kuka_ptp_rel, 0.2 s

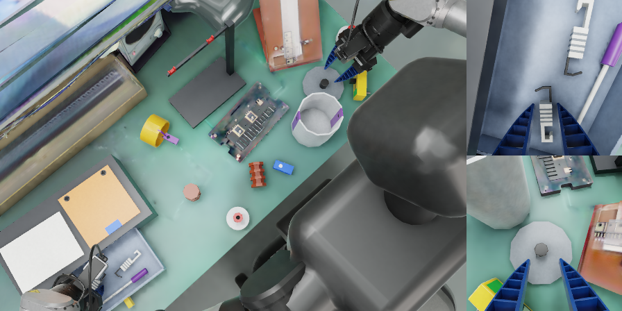R joints -5 -58 16 -84 86 -65 -5, 278 -303 56, 8 56 -82, 99 -12 2, 42. L joints -25 60 -20 -32 -93 -68 29, 282 552 29, 5 -19 -98, -97 -25 0, 31. Camera 124 212 1202, 14 -13 -98, -67 -74 0

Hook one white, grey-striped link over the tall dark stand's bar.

R: PTP_REL {A1 -0.06, A2 0.13, A3 0.08, A4 0.11, A5 0.06, A6 0.03, A7 -0.04}
R: GRIP(42.0)
L: PTP_REL {A1 0.08, A2 0.11, A3 0.00, A4 -0.36, A5 0.01, A6 -0.07, A7 0.11}
L: GRIP(0.0)
